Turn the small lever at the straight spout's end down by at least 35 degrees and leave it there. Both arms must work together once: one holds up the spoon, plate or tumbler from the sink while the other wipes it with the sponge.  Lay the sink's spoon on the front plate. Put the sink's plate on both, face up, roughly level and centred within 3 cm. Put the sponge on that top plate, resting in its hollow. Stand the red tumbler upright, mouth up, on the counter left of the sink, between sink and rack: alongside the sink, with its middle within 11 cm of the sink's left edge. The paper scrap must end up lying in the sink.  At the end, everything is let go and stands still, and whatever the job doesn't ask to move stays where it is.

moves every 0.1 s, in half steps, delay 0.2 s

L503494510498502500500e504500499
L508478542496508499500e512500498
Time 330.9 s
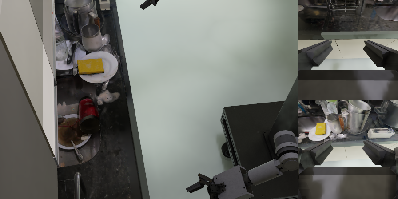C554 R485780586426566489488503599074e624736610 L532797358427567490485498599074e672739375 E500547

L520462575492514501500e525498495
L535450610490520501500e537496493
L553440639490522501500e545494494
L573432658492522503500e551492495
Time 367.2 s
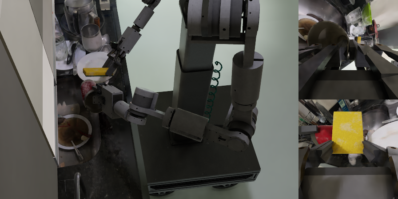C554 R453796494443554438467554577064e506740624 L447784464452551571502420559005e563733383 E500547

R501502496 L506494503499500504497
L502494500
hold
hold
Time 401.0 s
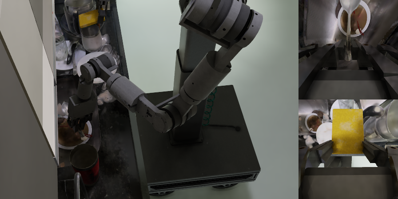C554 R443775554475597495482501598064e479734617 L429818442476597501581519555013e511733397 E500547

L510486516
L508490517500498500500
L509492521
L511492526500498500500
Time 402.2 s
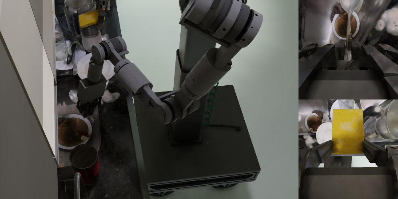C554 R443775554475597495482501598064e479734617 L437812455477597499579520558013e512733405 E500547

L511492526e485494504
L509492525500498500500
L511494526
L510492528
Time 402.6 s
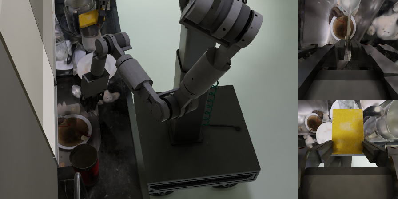C554 R443775554475597495482501598064e479734617 L440811461477597499578519559013e511733407 E500547

L511492526500498500500e487494504
L511494526e484494502
L511496524500498500500
L511496526
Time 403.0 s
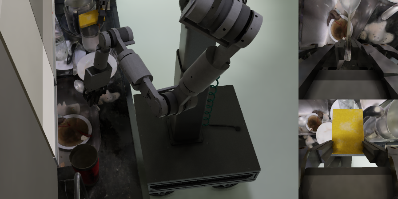C554 R443775554475597495482501598064e479734617 L442809467477597499577519560013e509732410 E500547

L510496528502498498500
L511496526e483492508
L511496526e479490505
L511496526500500498500
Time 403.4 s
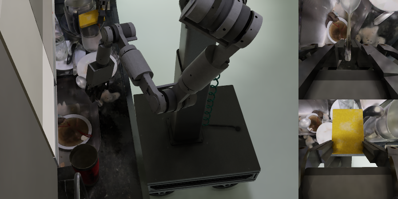C554 R443775554475597495482501598064e479734617 L444808472477597499576518562013e508732413 E500547

L511498526
L511500526
L511500526500498498500e480490511
L511500526e474486511
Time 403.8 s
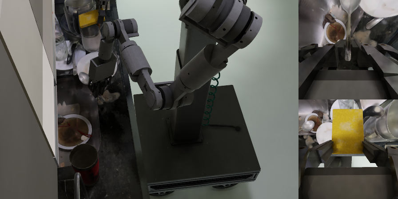C554 R443775554475597495482501598064e479734617 L447808478479598499576517562013e505730416 E500547

L509500525500498498500
L511502526
L512500528
L510500528500498498500e478486513
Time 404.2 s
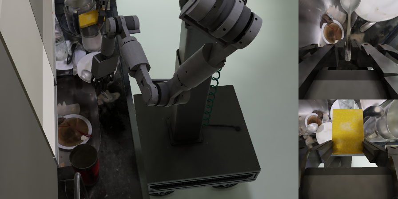C554 R443775554475597495482501598064e479734617 L449808483480598499575516564013e503729418 E500547

L511500526e470484510
L509502523500500498500
L511504524
L510504528501498496500
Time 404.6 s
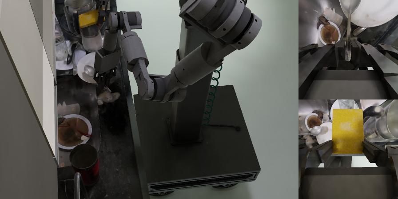C554 R443775554475597495482501598064e479734617 L451808488481598499575515565013e500727422 E500547

L510504528e479484517
L510504528500498498500e474482513
L509504525500500498500
L509502523
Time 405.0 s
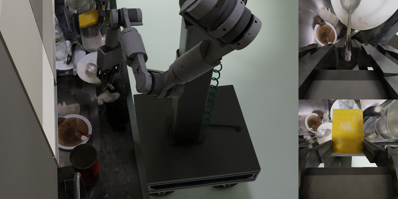C554 R443775554475597495482501598064e479734617 L454810494484599499574513566013e498725426 E500547

L509502521500498498500
L506502515e479486507
L504506513e476484501
L503508510500500498500
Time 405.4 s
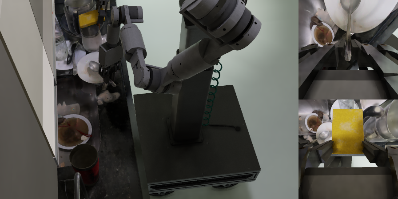C554 R443775554475597495482501598064e479734617 L456810497485599499574512567013e497724429 E500547

L504508513
L504506513
L505506511e483488504
L505506509e478484501
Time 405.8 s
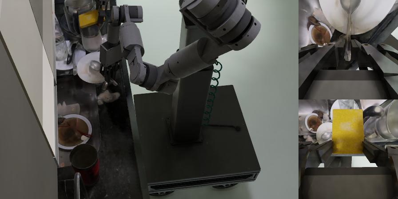C554 R443775554475597495482501598064e479734617 L456812500486599499574511567013e494721430 E500547

L501506506500500498500
L501506506
L501504506
L501504504
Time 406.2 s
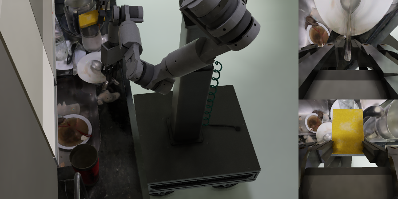C554 R443775554475597495482501598064e479734617 L457813501487599499573510567013e491719431 E500547

L500506500e480488495
L500508500e478486495
L496506497
L498506500
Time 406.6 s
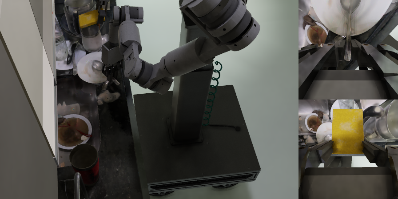C554 R443775554475597495482501598064e479734617 L458814502488599499573510567013e490718432 E500547

L500508500
L500508500
L500508500e484488498
L500508502e480486497
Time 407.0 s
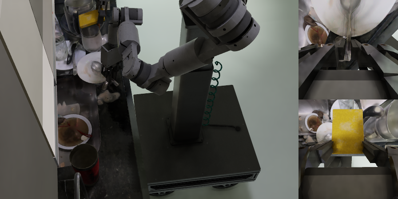C554 R443775554475597495482501598064e479734617 L457816502487599499573510567013e488717431 E500547

L498506500
hold
hold
hold
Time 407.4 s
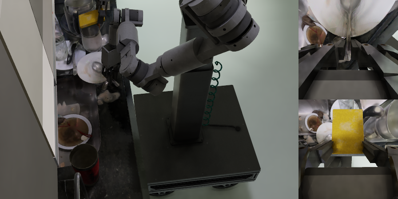C554 R443775554475597495482501598064e479734617 L457817503487599499574510567013e487716432 E500547

hold
L500500500500500500518
L500500500500500500518
L498500500500500500514
hold
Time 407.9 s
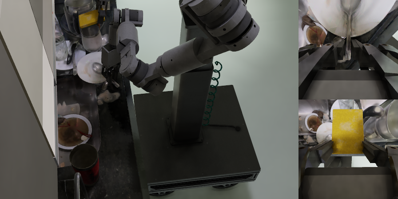C554 R443775554475597495482501598064e479734617 L457817503487599499574510567027e487716431 E500547

hold
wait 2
L502488500
L504476501
L502472500
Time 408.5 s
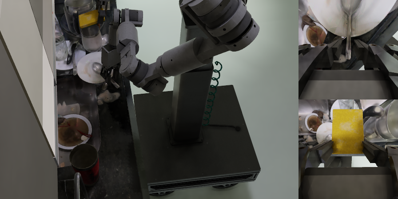C554 R443775554475597495482501598064e479734617 L458817502487599499574510567029e487716431 E500547

L502472498
L502474498
L495478491500498500505e476484486
L490480484500496500505e473482480
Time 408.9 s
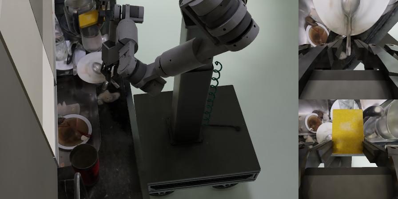C554 R443775554475597495482501598064e479734617 L458812502487599499574510567029e485715430 E500547

L485482480
L487484480500498500500
L492490487
L490496486500498500510
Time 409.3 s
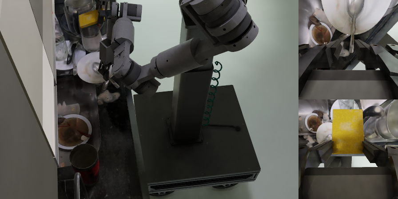C554 R443775554475597495482501598064e479734617 L456807499487599499572510568032e481713426 E500547

L485498480500496498510
L481498477500496498507e483488477
L481500477502496500500e483488475
L481498477502496500500
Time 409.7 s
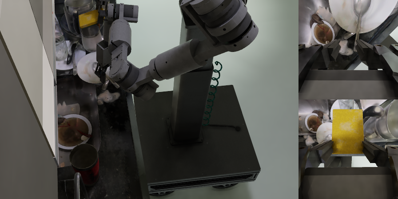C554 R443775554475597495482501598064e479734617 L454807496488599499571509570039e480712423 E500547

L481500475
L481500477500496500500
L490500486
L490500486500498500509
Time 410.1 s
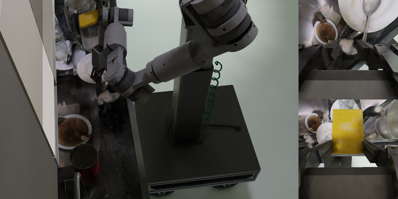C554 R443775554475597495482501598064e479734617 L450807491488599499569509572040e477711419 E500547

L485500480500496498509
L483500477500496498508
L483500477500496500500
L483500477
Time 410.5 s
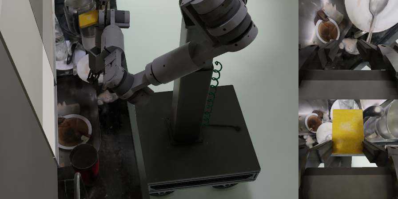C554 R443775554475597495482501598064e479734617 L448806487489599499568508573046e477710416 E500547

L483500477500496500500
L481502477500494498500
L486502484
L488502484500498500507
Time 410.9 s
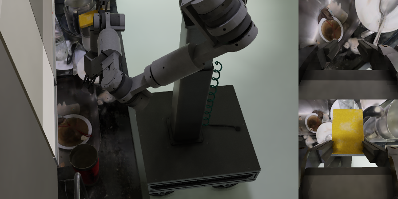C554 R443775554475597495482501598064e479734617 L444807483489599499565508575048e476710412 E500547

L487504480502496498507
L483506477502496498506
L483508477500496498500
L483508477500496498500
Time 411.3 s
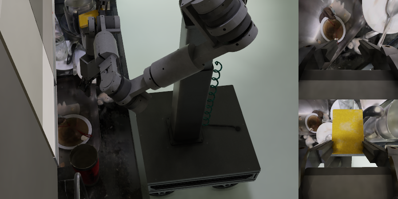C554 R443775554475597495482501598064e479734617 L441807479490600500564507577052e475709410 E500547

L483506477500496498500
L483506477500496498500
L490502486
L490506486500496498500
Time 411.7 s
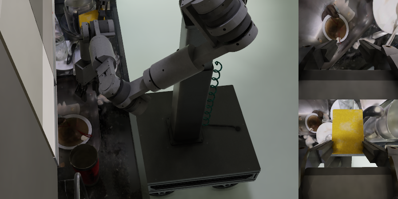C554 R443775554475597495482501598064e479734617 L438809474492600500561505579053e475709407 E500547

L486510482500496498500
L485512480501494496500
L485512480501494496500
L485512480
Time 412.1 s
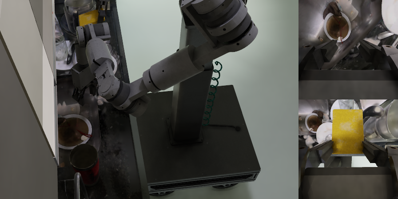C554 R443775554475597495482501598064e479734617 L435811470494600500559504581053e475708405 E500547

L485512480502496498500
L485512480503494496500
L490508486
L491510489
